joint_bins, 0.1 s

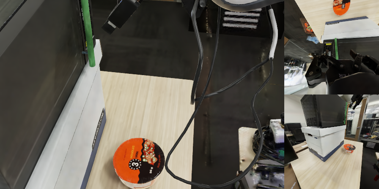R joints -3 -36 -14 -135 -4 136 -6, 487 -153 481, 58 -8 -81, 15 99 0, 88. Camera 349 381 849, 11 -67 -73, -99 -15 0

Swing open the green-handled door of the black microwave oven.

129 132 128 131 129 128 128 255
